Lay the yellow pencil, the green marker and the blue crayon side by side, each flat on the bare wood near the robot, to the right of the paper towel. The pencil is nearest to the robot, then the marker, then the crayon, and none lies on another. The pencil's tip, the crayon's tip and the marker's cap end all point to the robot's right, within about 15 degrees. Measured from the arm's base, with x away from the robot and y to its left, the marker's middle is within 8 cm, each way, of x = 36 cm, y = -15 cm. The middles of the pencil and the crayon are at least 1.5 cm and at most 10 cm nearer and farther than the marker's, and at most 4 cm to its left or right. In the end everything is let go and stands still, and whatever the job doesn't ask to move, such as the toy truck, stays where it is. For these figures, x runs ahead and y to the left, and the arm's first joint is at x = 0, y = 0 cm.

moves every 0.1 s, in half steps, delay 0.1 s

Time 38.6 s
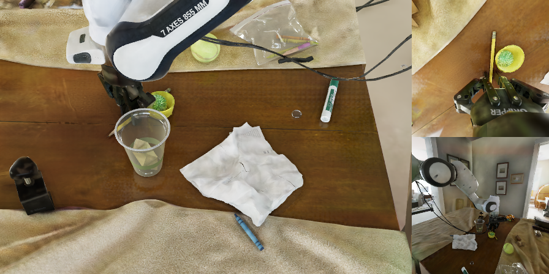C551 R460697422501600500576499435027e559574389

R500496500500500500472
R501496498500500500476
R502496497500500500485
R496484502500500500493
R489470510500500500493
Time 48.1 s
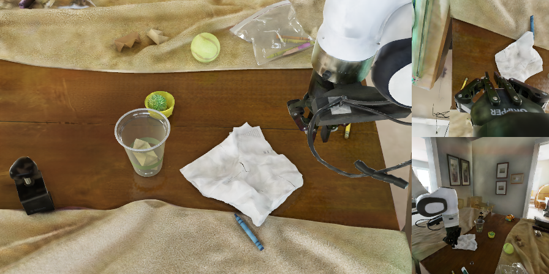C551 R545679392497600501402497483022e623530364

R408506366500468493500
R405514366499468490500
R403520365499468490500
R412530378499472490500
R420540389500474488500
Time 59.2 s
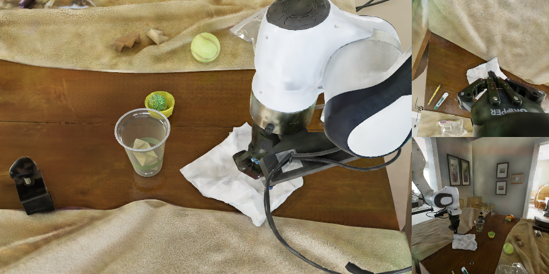C551 R523679371500600501406500465007e607532362

R512488496
R507492497
R503498499
hold
R499504502
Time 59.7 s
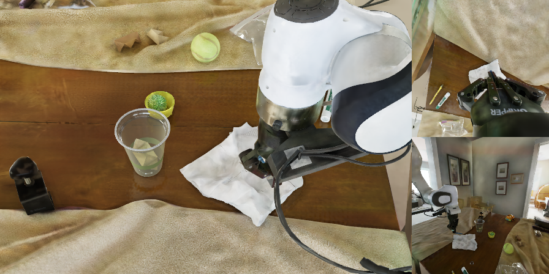C551 R526677370500600500407500464007e611532361

R498504503
R496504502
R497504501
R497504501
R497504501
R497504501
R497504501
R497504501
R496504500
R496502500
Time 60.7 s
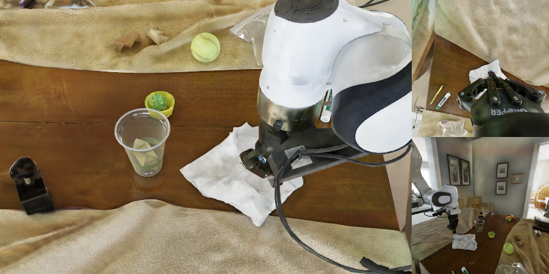C551 R526677370500600500407500464007e611532361

R495500501
R493500500
R495500501
R496500500
hold
hold
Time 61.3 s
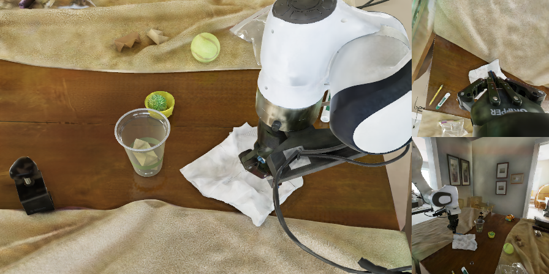C551 R526677370500600500407500464007e610532362

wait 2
R510500527500508500493
R520502552500516500493
R535504586500526500493
R548504610500532500493
R560504629500538500493
R567504641502542501493
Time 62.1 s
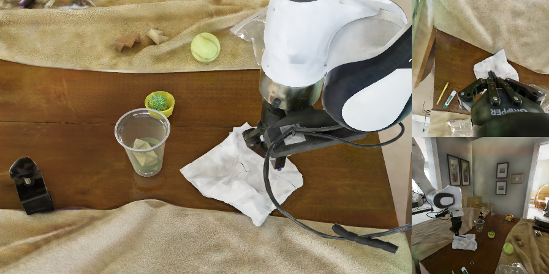C551 R529678382501600499403501477007e610532364

R572502648502544501493
R575502652503544502493
R573506651503544502493
R571510650503544502493
R562524637502540501493
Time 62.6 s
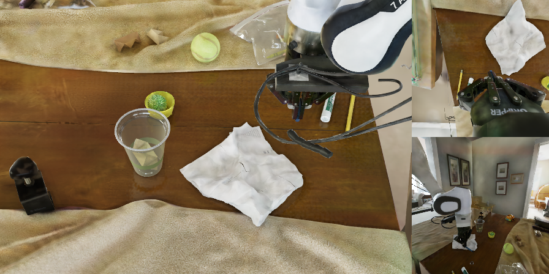C551 R540679408501600499400501504007e612532369

R553536630503538499493
R539556603503530499493
R526572581501522498493
R514580550501512498493
R505580531501506498493
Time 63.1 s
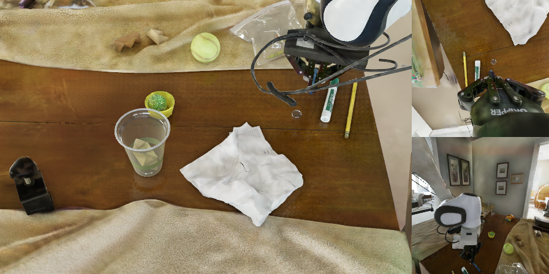C551 R551686431500600499404500528007e606534376

R500564516
R498548508
R496526507
R496512507
R497502505
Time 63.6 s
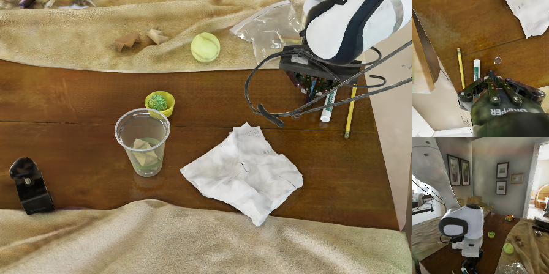C551 R551696433501600499405501530007e595539381

R499500506
hold
hold
hold
hold
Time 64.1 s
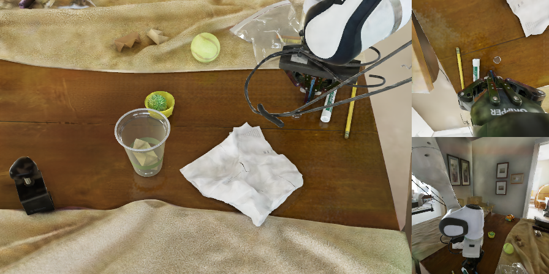C551 R551696434500600499405501530007e595539382

R500496500500500500515
R499494497500500500515
R499478497500500500515
R501462498500500500506
R502428501
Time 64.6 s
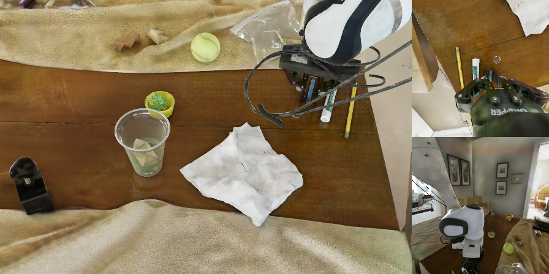C551 R551696435500600500405500530022e596539381

R505396499
R510366499
R512348500
R515356498
R518374497
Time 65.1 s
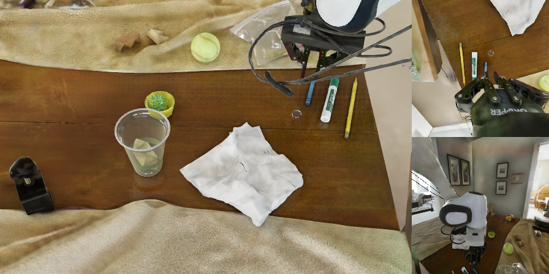C551 R550680438499600501404499528022e607534377

R519416492
R520452491498504496500
R521480489499504495500
R521492489500504493500
R520494491500504493500
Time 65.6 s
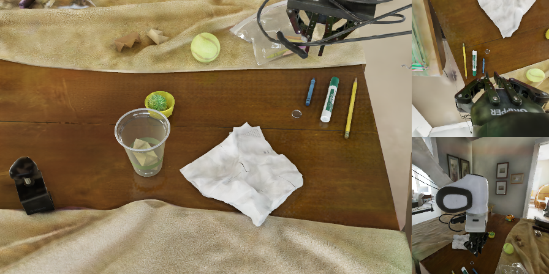C551 R550667439497600500404497528022e618531372

R518494490500504493500
R515494490499504495500
R510492492
R504494493
R500496493
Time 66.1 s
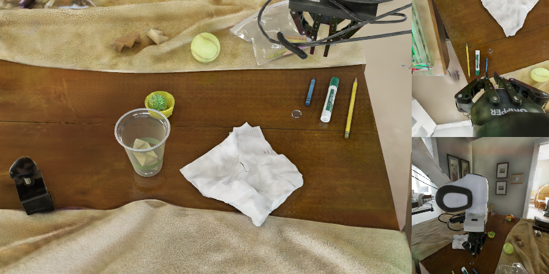C551 R552667438501600500405501530022e619531371

R499498495
R498502496
hold
hold
hold
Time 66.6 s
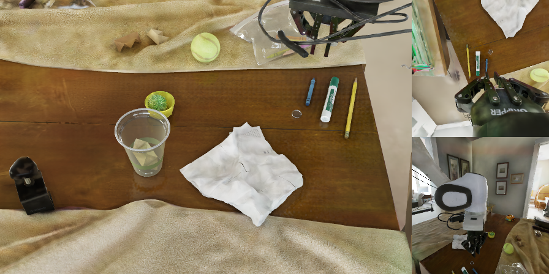C551 R552666437501600500405501530022e620531371

hold
R499502502500500500540
R499502502500500500540
R499502502500500500540
R499502502500500500540
R499502502500500500540
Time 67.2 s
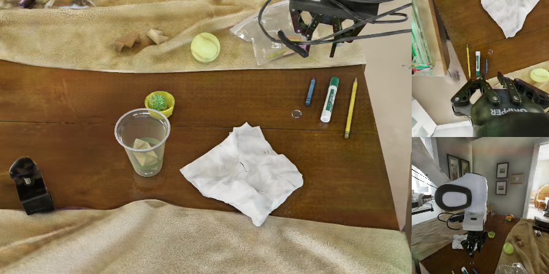C551 R552666437501600500405501530047e620531371

R499502502500500500536
R499502502500500500527
R499502502500500500519
R499502502500500500510
hold
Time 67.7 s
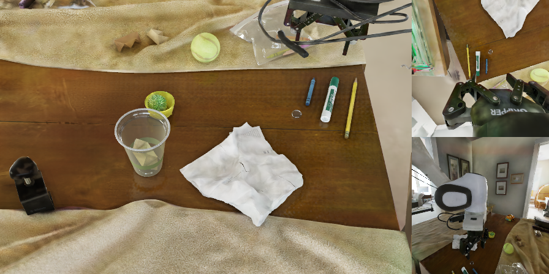C551 R552666437501600500405501530087e620531371

hold
hold
hold
hold
hold
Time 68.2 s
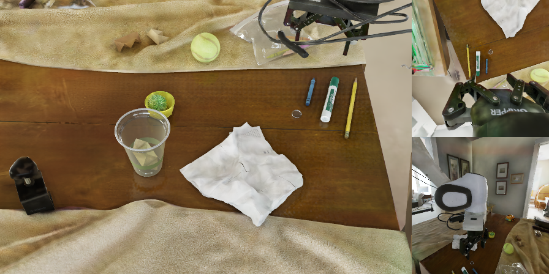C551 R552667437501600500405501530087e620531371

hold
hold
hold
hold
hold
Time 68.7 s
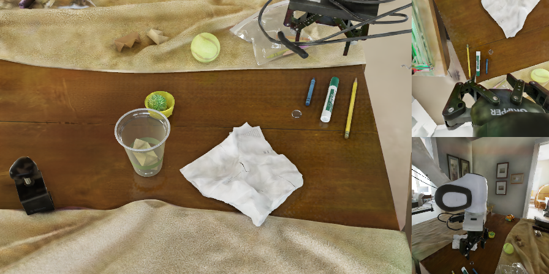C551 R552667437501600500405501530087e620531371

hold
hold
hold
hold
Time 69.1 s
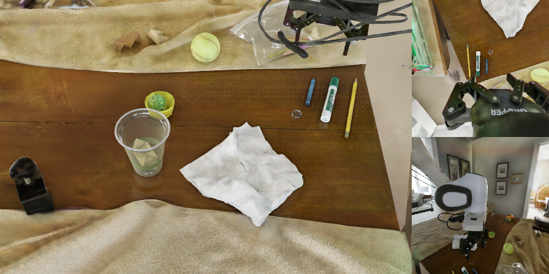C551 R552667437501600500405501530087e620531371

hold
hold
hold
hold
hold
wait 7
done
